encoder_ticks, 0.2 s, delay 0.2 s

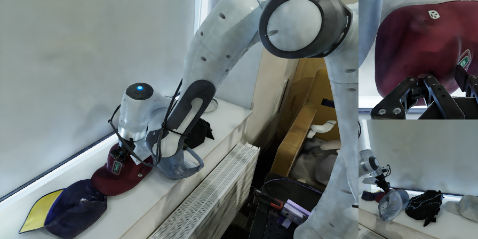R joints -1 27 2 -121 -31 168 41, 662 31 92, 36 -9 -93, 21 98 -1, 35. Camera 202 462 661, 40 -73 -55, -88 -48 0
2040,2352,2069,674,1695,3959,2514,35

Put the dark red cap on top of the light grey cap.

1975,2187,2167,675,1840,3799,2379,0
